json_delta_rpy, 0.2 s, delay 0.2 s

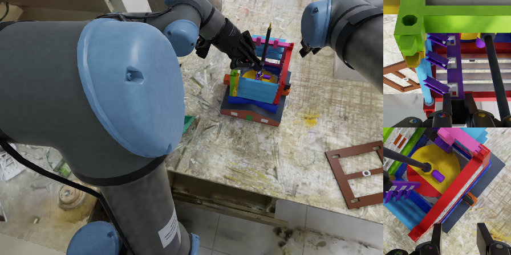R 602 -128 303, 4 30 -95, 57 -79 -23, 33. L 578 5 249, -5 -70 -71, 100 -7 0, 14. Camera 91 7 885, 36 21 -91, 23 -96 -13

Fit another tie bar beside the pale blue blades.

{"right": {"grip": 0.37}, "left": {"position": {"x": -1.6, "y": 0.3, "z": 0.1}, "grip": 0.00}}
